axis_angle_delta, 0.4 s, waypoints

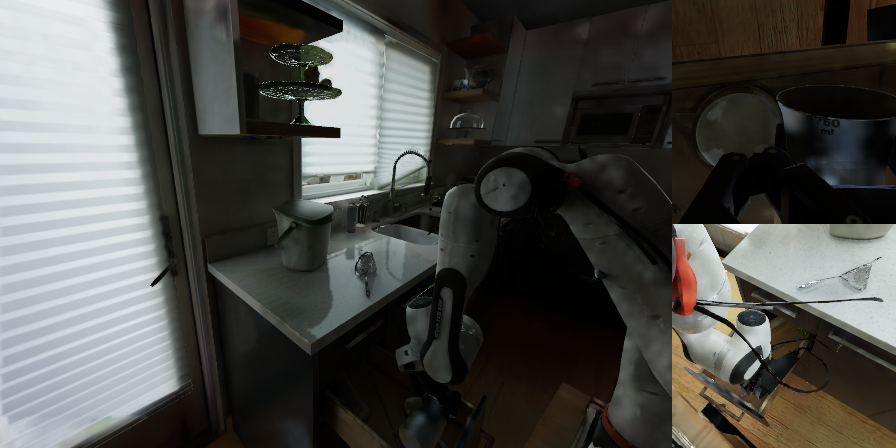R 338 17 -254, -20 -11 -97, -98 -5 21, 69. Camera 56 608 466, 76 -58 -28, -60 -80 2

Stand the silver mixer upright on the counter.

position: 3.2 3.5 17.3; rotation: -0.85 -0.38 0.37 19.8; gripper: 2.9
